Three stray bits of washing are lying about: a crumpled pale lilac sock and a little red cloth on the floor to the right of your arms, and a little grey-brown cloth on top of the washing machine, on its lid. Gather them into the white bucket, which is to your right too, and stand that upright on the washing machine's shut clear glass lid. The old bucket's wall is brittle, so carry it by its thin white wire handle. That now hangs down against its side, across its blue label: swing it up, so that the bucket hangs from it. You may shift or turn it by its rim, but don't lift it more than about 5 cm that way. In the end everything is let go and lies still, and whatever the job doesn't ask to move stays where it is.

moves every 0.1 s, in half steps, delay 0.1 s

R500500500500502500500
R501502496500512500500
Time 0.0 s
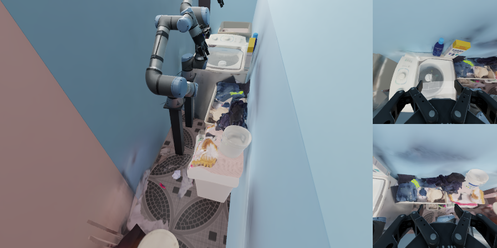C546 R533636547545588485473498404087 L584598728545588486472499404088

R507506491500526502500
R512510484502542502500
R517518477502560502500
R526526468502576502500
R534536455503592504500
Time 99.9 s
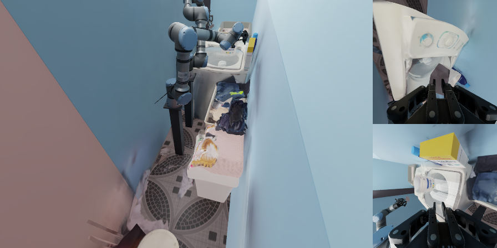C546 R595647640510563577497578437021 L569659797548571448581442496019

hold
L511500490504506501490
L539496464513520506490
L578492424526540510490
L620484378543564516490
L654476334559586520490
L675466299574602522490
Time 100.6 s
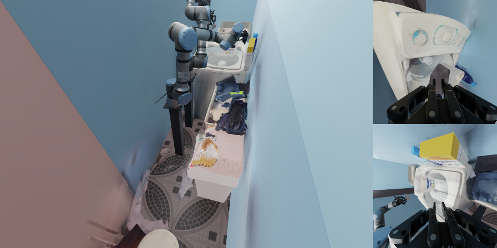C546 R595647640510563577497578437021 L577658790538577449582446479019

L638470337561584517490
L638460322567588517490
L631450315570590512490
L631440303576592509490
L621432303576590507490
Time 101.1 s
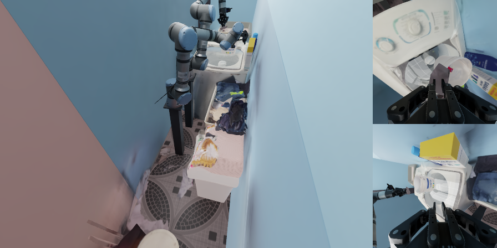C546 R595647641510563577497578437021 L599653763509594468564470429019

L602434324569578504490
L573446362553560500490
L547462408536540499490
L527476446520524499490
L514486472512512498490
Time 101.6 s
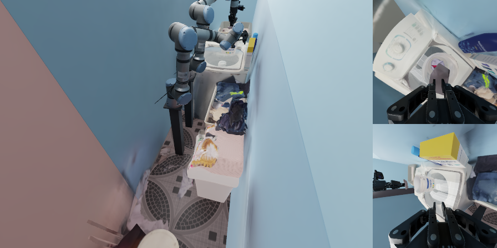C546 R595647641510563577497578437021 L613644739500600498533498406019

L506494485506506499490
L503496493
hold
hold
hold
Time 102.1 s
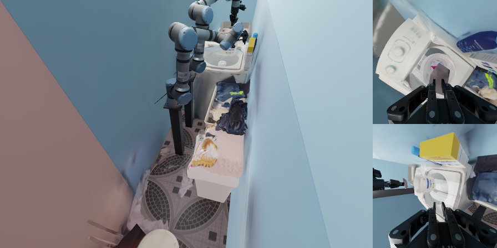C546 R595647641510563577497578437021 L615643736501600502529501404019

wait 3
L501520504
L503568510
L504634516
L500698514
L491740507
L481744497
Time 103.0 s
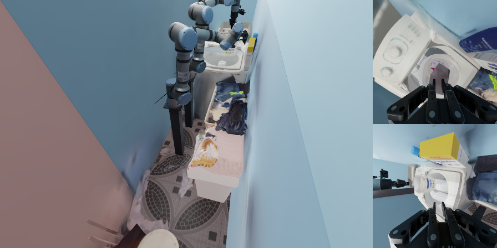C546 R595647641510563577497578437021 L615656738501600502529502404019

L476706489
L480646489
L485590492
L491548495
L496524499
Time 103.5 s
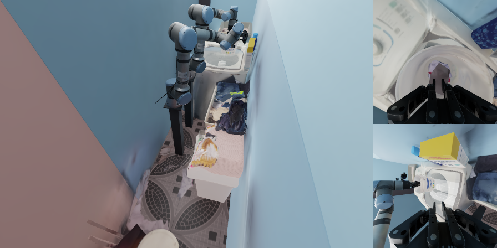C546 R595647641510563577497578437021 L613683737501600502529502404019

L498512498
L498506500
L500504500
hold
hold
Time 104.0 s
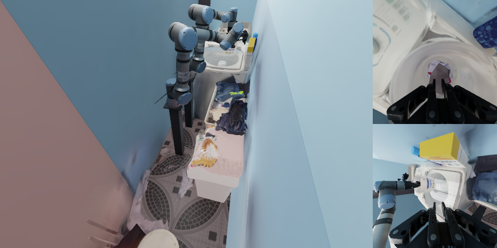C546 R595647641510563577497578437021 L612686737501600502529502404019

hold
L500498500500500500532
L500498500500500500532
L500496500500500500532
L500496500500500500532
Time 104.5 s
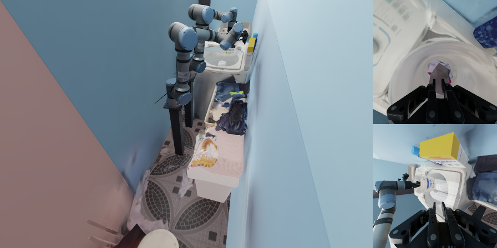C546 R595647641510563577497578437021 L612686737501600502529501404021

L500496500500500500528
L500498500500500500513
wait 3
L505478503
L513420508
L519346507
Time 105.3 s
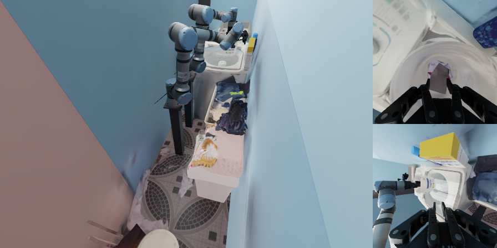C546 R595647641510563577497578437021 L613685737501600502529501404051

L519282503
L513254492
L504278485
L500340484
L498400486
